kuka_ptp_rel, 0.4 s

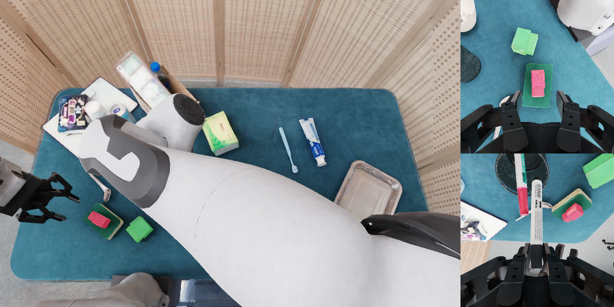R joints 54 11 -1 -124 69 148 32, 347 289 228, -10 67 -74, -99 -15 0, 16. L joints 4 -11 41 -150 -2 116 116, 238 442 153, -21 -41 -89, -89 45 1, 46. Camera 151 -4 855, 36 0 -93, 4 -100 2

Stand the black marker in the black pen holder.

R: PTP_REL {A1 -1.93, A2 4.35, A3 1.14, A4 -0.52, A5 7.38, A6 0.96, A7 -9.47}
R: GRIP(0.0)
